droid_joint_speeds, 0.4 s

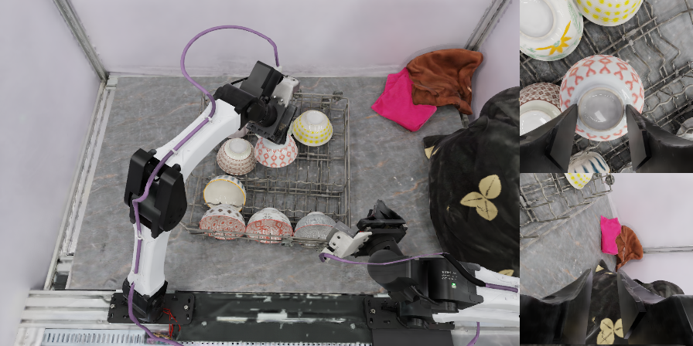R joints 80 28 28 -33 62 -40, 179 -201 222, 93 26 -25, 32 -28 90, 29. L joints -33 120 110 -46 8 -2, 416 12 155, 39 -42 -82, -58 -80 14, 50. Camera -143 26 978, 48 2 -88, 2 -100 -2

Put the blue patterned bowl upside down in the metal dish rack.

[0.00, -0.01, 0.03, -0.02, -0.01, 0.01, 0.67, 0.00, 0.00, 0.00, 0.00, 0.01, 0.02, 0.83]
